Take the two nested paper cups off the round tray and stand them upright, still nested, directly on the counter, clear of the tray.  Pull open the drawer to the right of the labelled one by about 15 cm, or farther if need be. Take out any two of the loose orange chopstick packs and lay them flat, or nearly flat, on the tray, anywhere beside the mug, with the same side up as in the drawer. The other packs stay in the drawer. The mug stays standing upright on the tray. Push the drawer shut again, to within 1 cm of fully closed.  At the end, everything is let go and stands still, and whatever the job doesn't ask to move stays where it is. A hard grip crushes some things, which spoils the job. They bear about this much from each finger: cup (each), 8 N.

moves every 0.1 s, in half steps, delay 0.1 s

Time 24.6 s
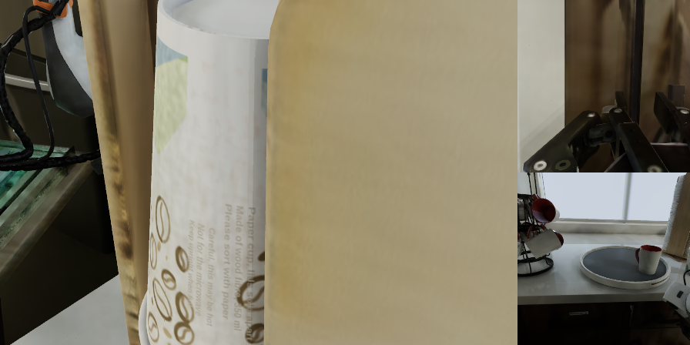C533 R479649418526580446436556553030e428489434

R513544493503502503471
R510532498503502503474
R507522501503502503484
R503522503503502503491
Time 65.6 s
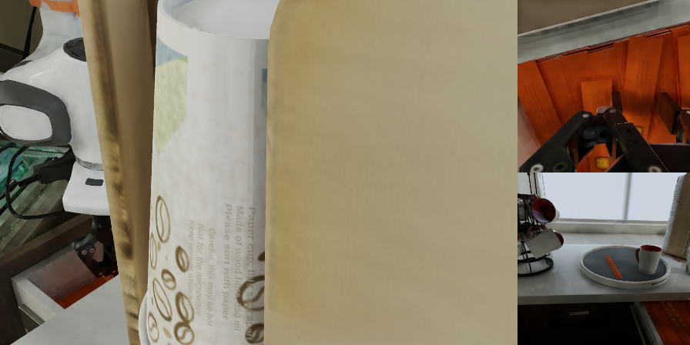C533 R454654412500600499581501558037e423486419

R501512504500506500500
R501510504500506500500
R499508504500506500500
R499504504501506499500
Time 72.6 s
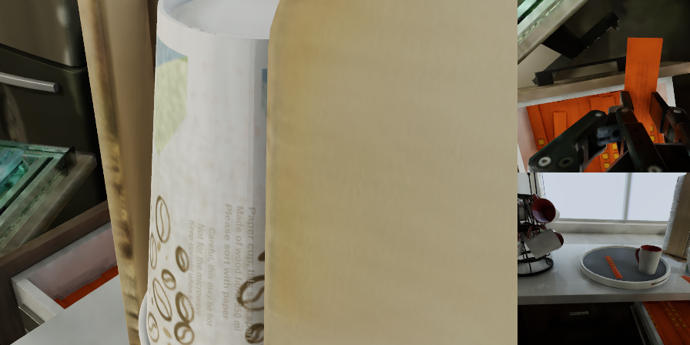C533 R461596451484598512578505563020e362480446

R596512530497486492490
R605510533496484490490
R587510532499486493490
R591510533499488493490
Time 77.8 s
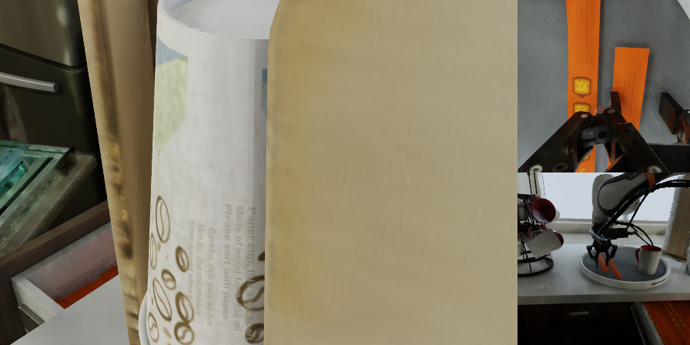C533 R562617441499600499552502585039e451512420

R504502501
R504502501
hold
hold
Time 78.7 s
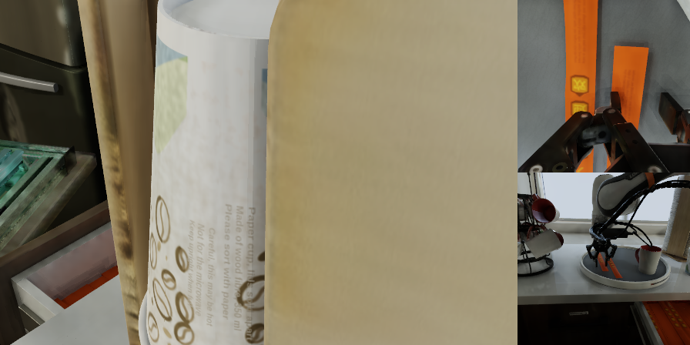C533 R563616441500600500553500585039e451511420

R458444517496500496500
R428450525493500493500
R398462532489500492500
R400474522489500494500
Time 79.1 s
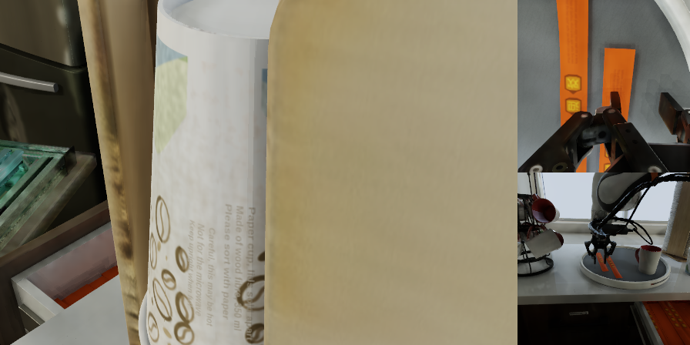C533 R562612445503600500553498585039e449508421

R390480518486500494462
R384482515484500493462
R374484517484500490465
R394484508484500493475
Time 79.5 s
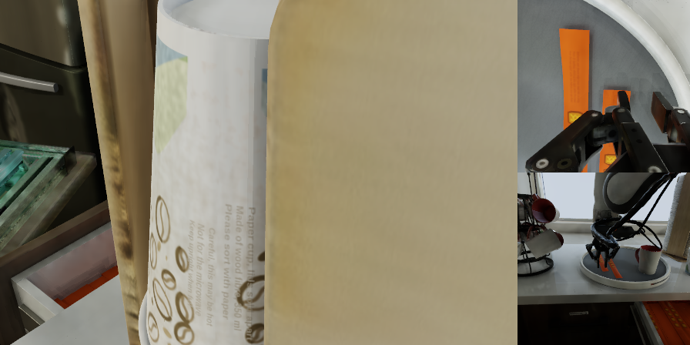C533 R552611450506600498552498585020e441499423

R390482507484500493485
R388482508483500492495
R380484514483500489500
R397484508484500490500
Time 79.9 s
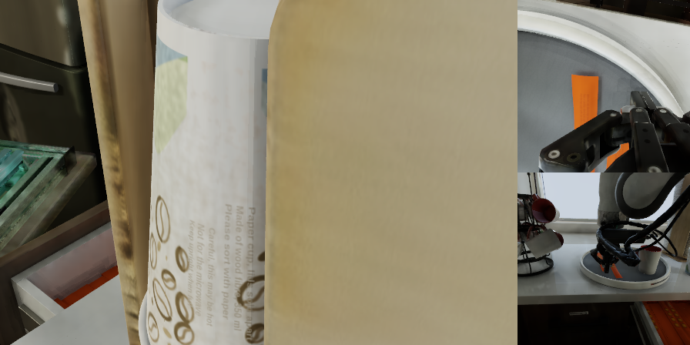C533 R541611455510599494552500585000e433492426

R394484508484500490500
R391484508483500489500
R383486511483500489500
R400488505484500490500
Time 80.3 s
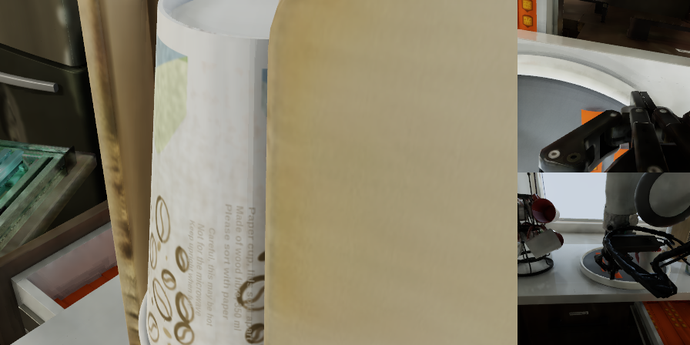C533 R530611459514599490552501585000e425487429

R398490504486500489500
R397492502484500487500
R387498504484500487500
R404496501486500489500
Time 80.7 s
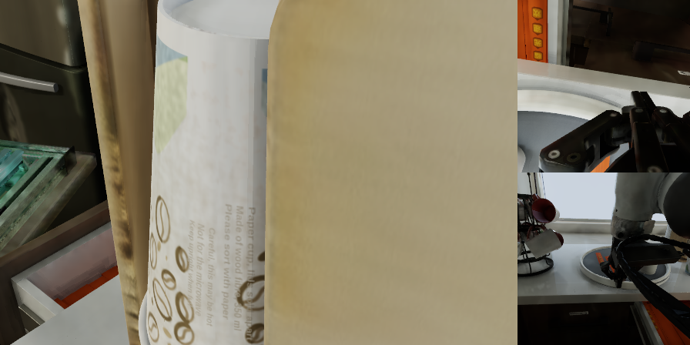C533 R519611463517598487552502585000e417483432

R402500500486500489500
R400502497484500487500
R391508500483498486500
R409504495486498489500
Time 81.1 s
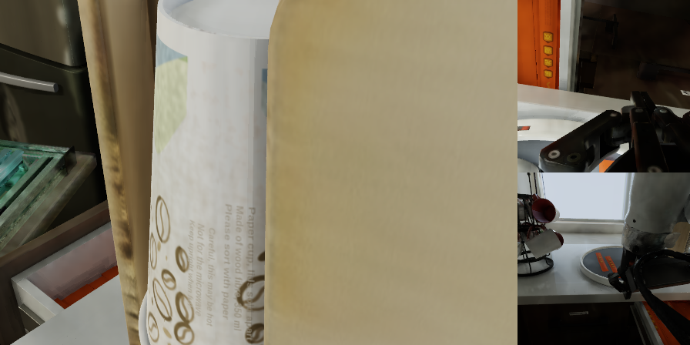C533 R507613467521596483552504585000e410480434

R408508494487498487500
R408510491486500486500
R398518493484500485500
R415512490487500487500
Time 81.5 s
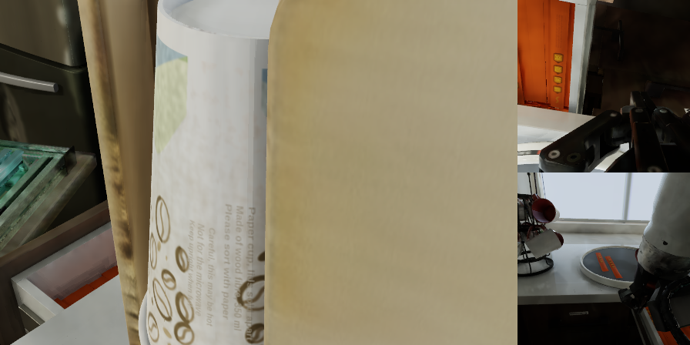C533 R496617470525594479552505585000e405479436

R414512491487498487500
R415512490487498485500
R405518491486498483500
R422512488489498486500
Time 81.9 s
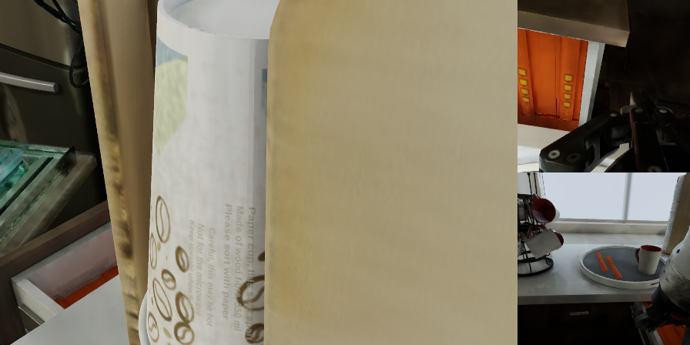C533 R485621472529593475552506585000e401478438

R421512489487498485500
R419512488487498485500
R411516491486500483500
R429510484486500486500
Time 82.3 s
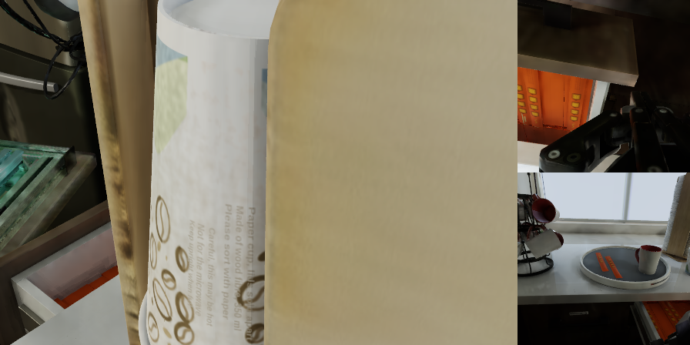C533 R473625475532591473552507585000e398478440

R438520478484500485500
R445532477483498483500
R440548478483498483500
R455570481486500489500
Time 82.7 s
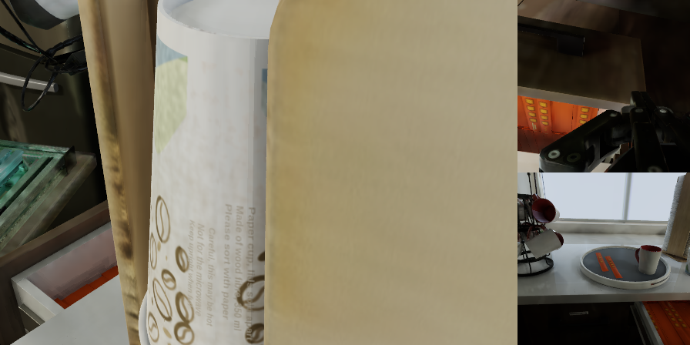C533 R463629476537588470552507585000e399478441

R474586480490500493500
R493590482494500497500
R517578477
R535564470
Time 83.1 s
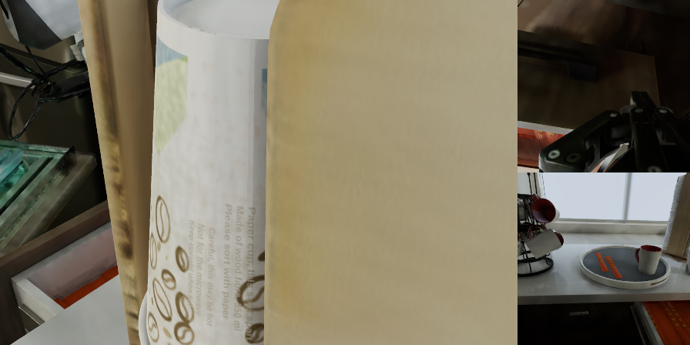C533 R458640474540585467552509585000e411481442

R546540464
R549520461
R549506459
R549498459497498494500
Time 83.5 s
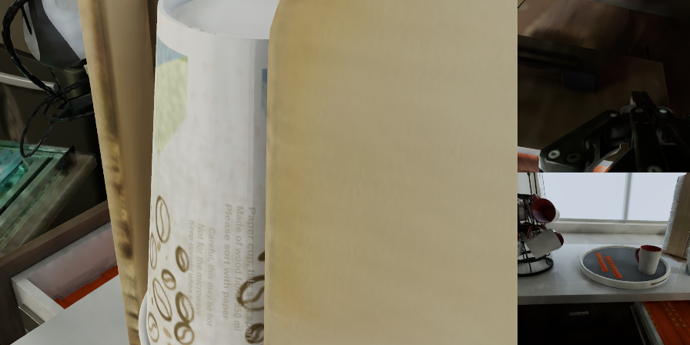C533 R463647470538586466553510584000e423486441

R559496449497498494500
R569496439
R563494441497496497500
R577492430496496496500
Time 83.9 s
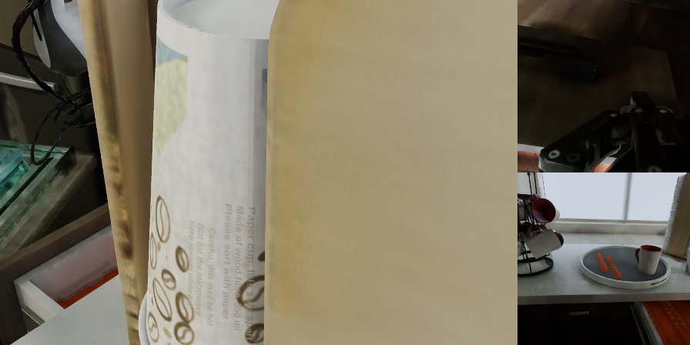C533 R469647466539586467554509584000e425487438

R585492421494496497500
R583492424494496497500
R587492420494494497500
R590492417494494497500
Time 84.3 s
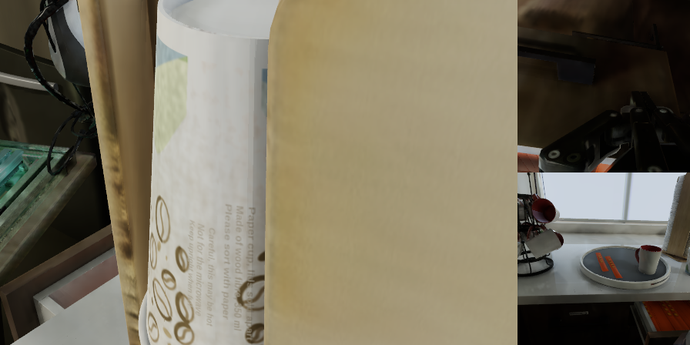C533 R478647458539586466554508584000e427488435

R584492423494494497500
R584492423496494499500
R580492427496494499500
R573492431496494499500
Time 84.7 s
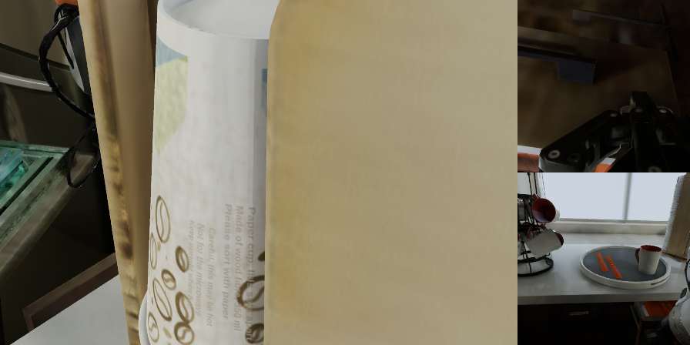C533 R488647450539586466554508584000e429489430

R563492441496494499500
R553492449494494497500
R545492457496494499500
R538492461496494499500
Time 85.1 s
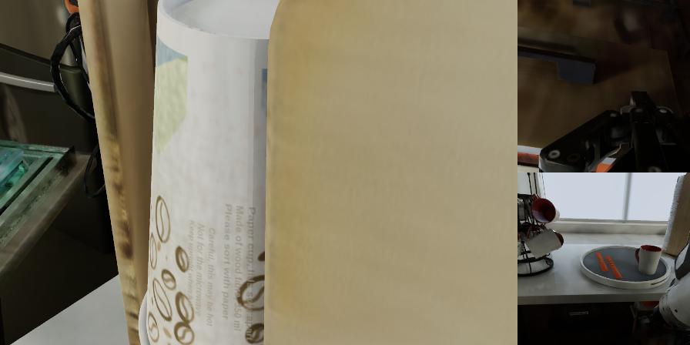C533 R496647443539586466555508583000e431491427

R531492469496494499500
R529492470496492499500
R527492470496492499500
R527492470496492499500
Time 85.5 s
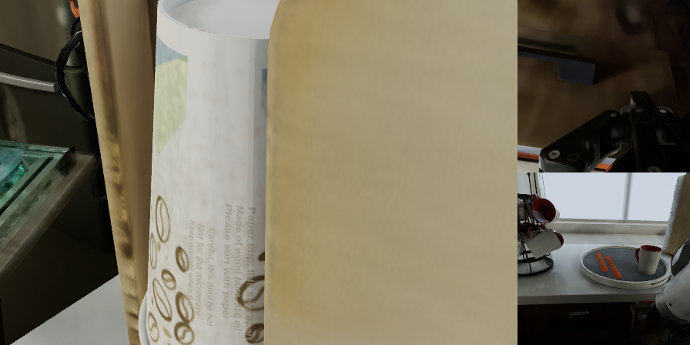C533 R499647441539586466555509583000e432491426

R527492470497494497500
R527492470497494497500
R524492473496494499500
R521492476496494499500
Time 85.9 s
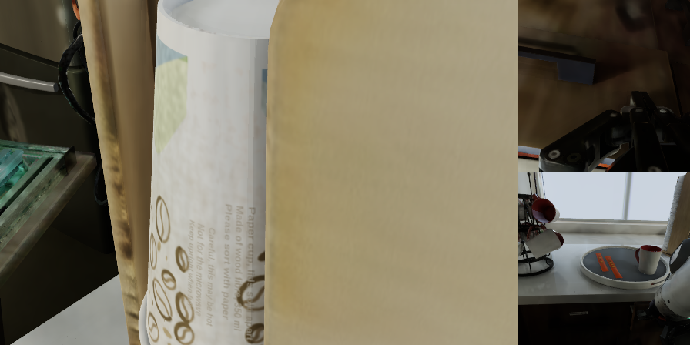C533 R500647439539586466554509583000e433492425

R518492479496494499500
R515492481496494499500
R514490480496494499500
R513490481496494499500
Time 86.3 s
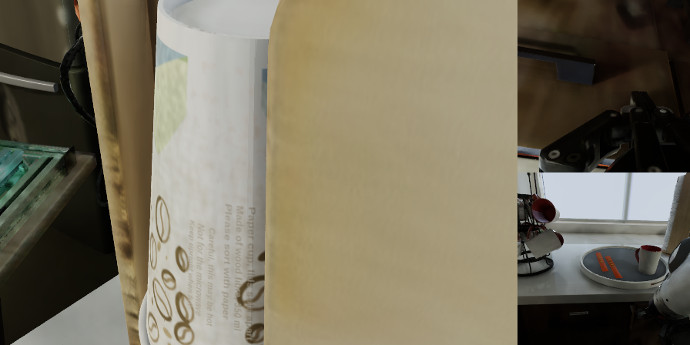C533 R501648439539586466554509584000e433492425

R513490481497496497500
R511490483
R508492489
R503494494
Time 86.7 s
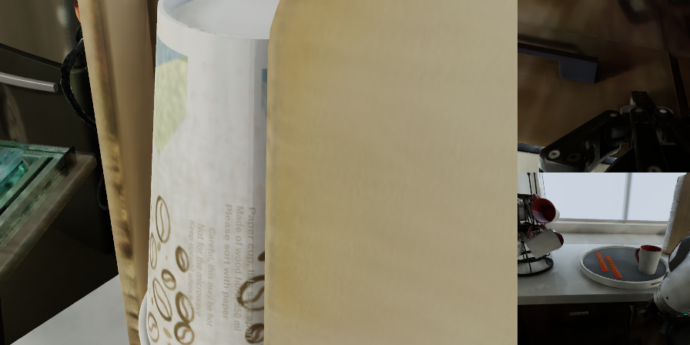C533 R502647437540585466553509585000e433492424

R500494500
R497496503
R497496503
R497496503
R497496503
R497496503
R497496503
R497496503
R497496503
R497496503
R496498501
